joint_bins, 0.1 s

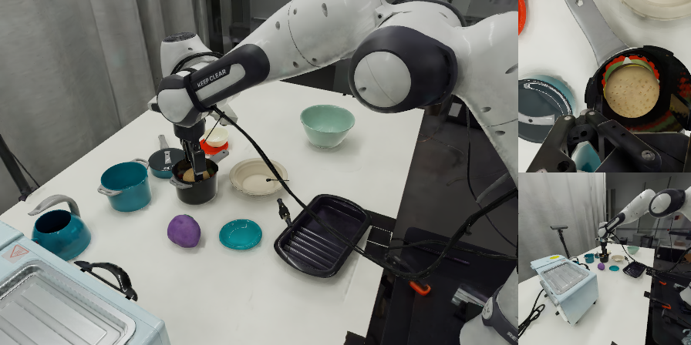R joints -11 46 0 -78 1 125 -61, 729 -143 79, 2 0 -100, -76 65 -2, 76. Camera 257 481 682, 33 -71 -62, -91 -42 0

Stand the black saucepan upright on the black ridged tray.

127 119 130 122 127 125 120 106
